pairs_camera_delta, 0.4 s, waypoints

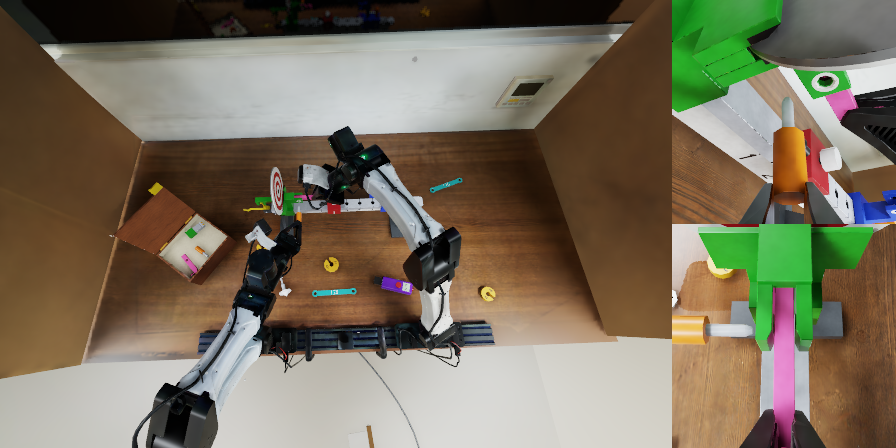R -58 -80 772, -64 28 71, -3 -94 35, 7. L -111 5 764, 35 -76 54, 45 -38 -81, 13. Camera 909, -1 -35 -94

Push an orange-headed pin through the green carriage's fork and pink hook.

R: position x=+0 y=+0 z=+0 grip=-7 | L: position x=+2 y=-8 z=-11 rotation rx=+1.6 ry=-0.1 rz=+0.0 grip=-13
